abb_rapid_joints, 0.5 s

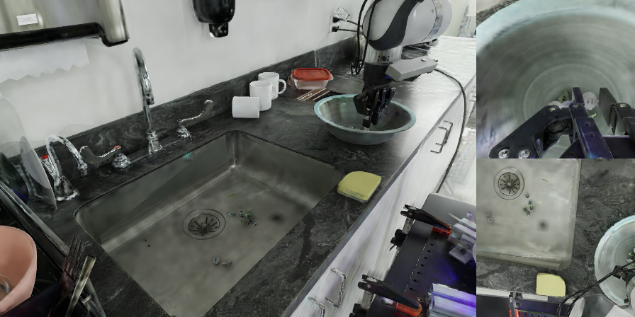R joints -13 -3 -23 -149 -3 144 -9, 348 -254 206, -3 0 -100, 44 90 -1, 21. Camera 193 590 572, 50 -69 -52, -82 -57 -3
MoveAbsJ [-13.0,-3.3,-22.8,-148.6,-3.3,143.9,-8.6], vmax, fine, tool0;
g_MoveTo 21.0;

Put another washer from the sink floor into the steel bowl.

MoveAbsJ [-13.4,1.9,-23.4,-147.4,1.7,148.7,-16.3], vmax, fine, tool0;
g_MoveTo 0.0;
